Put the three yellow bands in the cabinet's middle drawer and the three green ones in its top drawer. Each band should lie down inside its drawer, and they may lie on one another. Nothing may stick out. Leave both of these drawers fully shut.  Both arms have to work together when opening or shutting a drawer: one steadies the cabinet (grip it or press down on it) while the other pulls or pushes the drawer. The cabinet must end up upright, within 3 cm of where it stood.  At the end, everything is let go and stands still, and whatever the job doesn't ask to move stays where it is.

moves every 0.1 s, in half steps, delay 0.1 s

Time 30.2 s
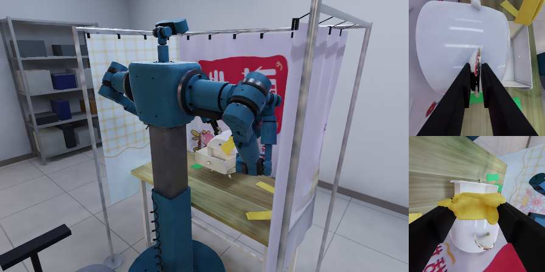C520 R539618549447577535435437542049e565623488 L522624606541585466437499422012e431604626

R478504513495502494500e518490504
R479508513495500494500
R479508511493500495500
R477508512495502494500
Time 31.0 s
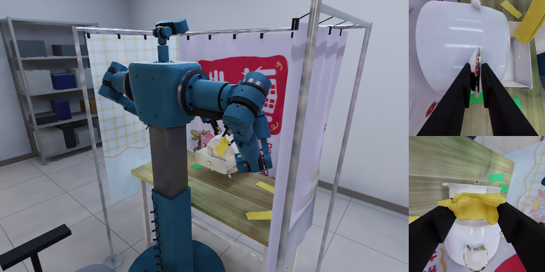C520 R529620554455585528431447549049e566619493 L522624606541585466437499422012e431604626

R478508513495500494500
R478508513495502494500e512484514
R477508512495502494500e517484512
R483510511494500492500
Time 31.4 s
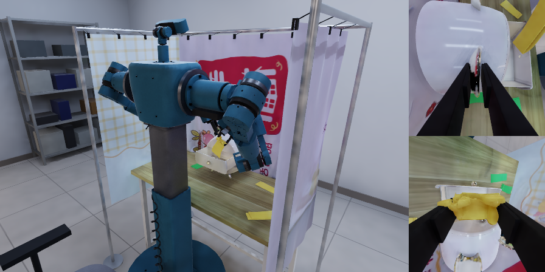C520 R523622557459588525429452551049e565617497 L522624606541585466437499422012e431604626

R479510513495500494500
R477508512495502494500
R477508512495502494500e510480520
R477508512495500494500e518478518
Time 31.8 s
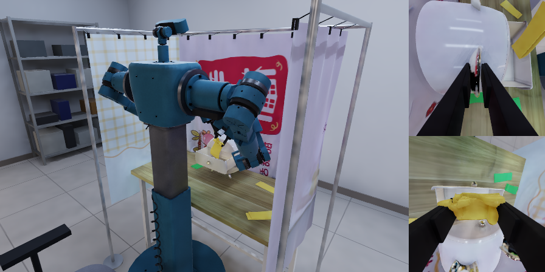C520 R519624560463591522427458554049e564614501 L522624606541585466437499422012e431604626

R481510512495500494500
R479508513493502495500
R479508511493502495500
R478508513495500494500e511474521
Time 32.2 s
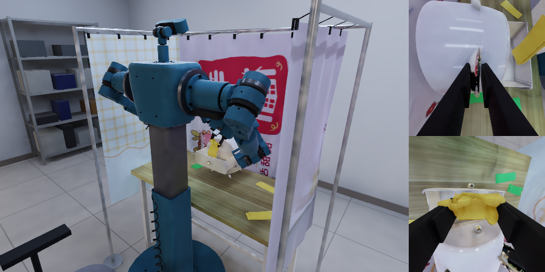C520 R515627562468593517426464557049e564610505 L522624606541585466437499422012e431604626

R478508513495500494500e517468525
R481508512496502491500
R479508513495502494500
R477508512495500494500e501472524
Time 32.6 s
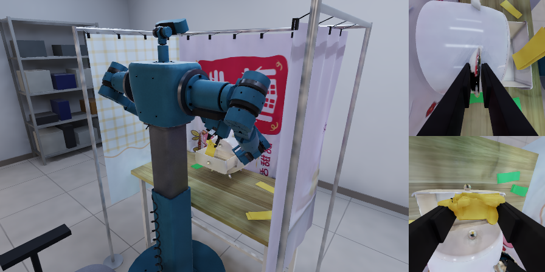C520 R511628565472595514425470559049e564606509 L522624606541585466437499422012e431604626

R477508512495502494500e504468527
R482508513494502492500
R479508513495500494500
R479510513495500494500
